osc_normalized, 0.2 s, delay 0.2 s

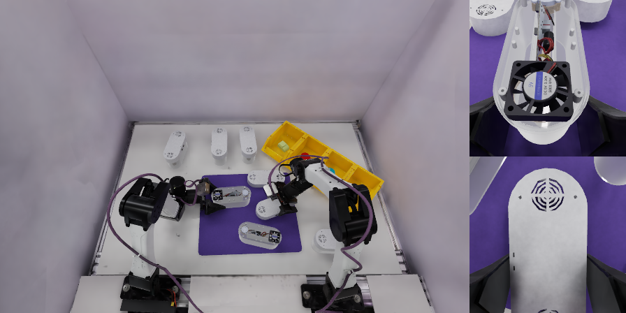R 309 -131 42, -27 64 -72, 92 38 0, 70. L 333 85 31, 13 -99 -11, -99 -13 2, 62. Camera -83 6 989, 55 3 -84, 4 -100 -1

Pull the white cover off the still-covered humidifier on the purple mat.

[-0.001, 0.001, -0.019, 0.000, 0.002, 0.008, 0.37, -0.001, 0.003, -0.010, 0.006, 0.013, 0.007, -0.84]
